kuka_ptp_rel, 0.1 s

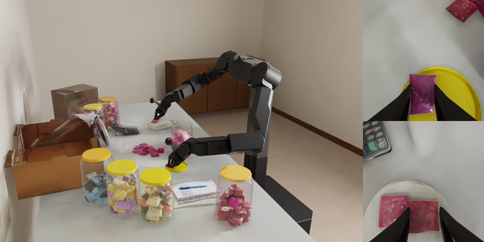R joints -22 58 43 -101 -72 -57 40, 423 -435 57, 49 -23 -84, -44 -90 0, 41. L joints 30 -28 -25 69 34 -40 -50, 523 196 25, 41 -48 -78, -77 -64 -1, 30. Camera 981 1630 809, -32 -88 -34, -94 34 0

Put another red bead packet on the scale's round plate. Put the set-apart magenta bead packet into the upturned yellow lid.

R: PTP_REL {A1 0.00, A2 -0.04, A3 0.00, A4 0.00, A5 0.00, A6 -0.19, A7 0.00}
R: GRIP(54.1)
L: PTP_REL {A1 0.04, A2 0.07, A3 0.02, A4 0.18, A5 0.14, A6 0.08, A7 -0.27}
L: GRIP(51.6)
